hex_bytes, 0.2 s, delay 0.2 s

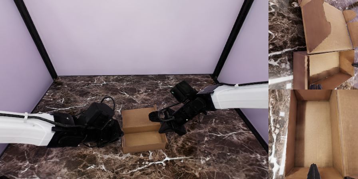R 108 514 329, -60 80 -6, -8 2 100, 0. L -60 499 309, 51 74 43, 79 -60 9, 0. Camera 580, -1 65 76, 100 1 0

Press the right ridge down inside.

800800800800800800FE67E87F68367988057E1FFF
